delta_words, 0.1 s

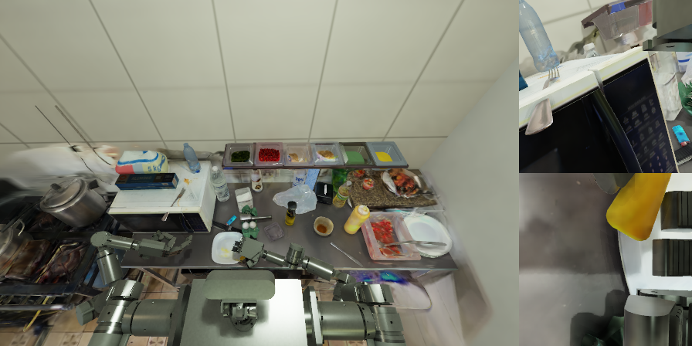R -123 1184 387, -17 98 6, 62 16 -77, 23, tips -60 -73 131, -64 -104 128, -37 -115 122, -5 -90 64. L -491 994 430, -1 36 93, 100 1 0, 129, tips -62 47 147, -95 192 126, -73 218 120, -11 105 32. Camera 1267, -2 77 64, 100 3 0

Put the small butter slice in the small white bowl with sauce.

R right 4 up 2 tipaway 0 close 1t500500500i500500500m500501499r500500500 L right 0 open 1m500501500
